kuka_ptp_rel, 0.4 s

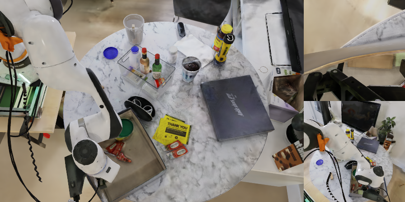R joints -23 47 -26 -109 30 147 -87, 382 -460 28, -8 -2 -100, -32 95 1, 88. Camera 602 -595 974, -1 45 -89, 100 2 0

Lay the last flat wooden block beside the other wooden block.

PTP_REL {A1 -0.11, A2 -0.12, A3 0.13, A4 -0.17, A5 -0.12, A6 0.20, A7 -0.21}
GRIP(87.6)
